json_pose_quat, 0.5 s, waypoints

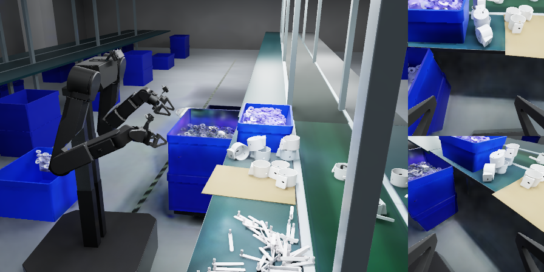R 412 -85 186, 68 61 -40, 67 -74 1, 100. L 417 210 240, 83 -3 -56, -4 -100 0, 99. Base. Camera 779 -1764 825, -8 94 -34, 100 9 0
{"right": {"position": [0.412, -0.085, 0.186], "rotation": [0.194, -0.781, -0.304, -0.511], "gripper": 0.100}, "left": {"position": [0.417, 0.210, 0.240], "rotation": [0.007, 0.883, -0.017, 0.468], "gripper": 0.099}, "base": [0.000, 0.000, 0.000]}

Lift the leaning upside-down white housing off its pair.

{"right": {"gripper": 0.099}, "left": {"rotation": [0.006, 0.883, -0.017, 0.469]}, "base": [0.025, -0.004, 0.000]}
